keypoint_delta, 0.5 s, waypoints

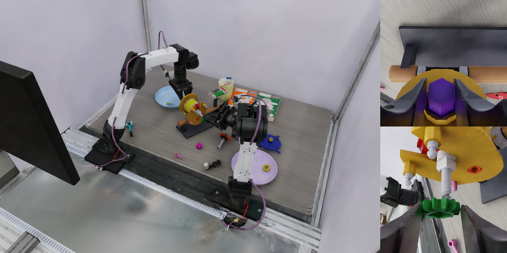R 80 859 965, -73 13 67, 42 86 30, 40. L -29 874 1118, -1 100 0, 83 1 55, 24. Camera 1006, 0 69 73, 100 0 0

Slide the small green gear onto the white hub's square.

R487504521519536514486468490 L498500502483499486523500512
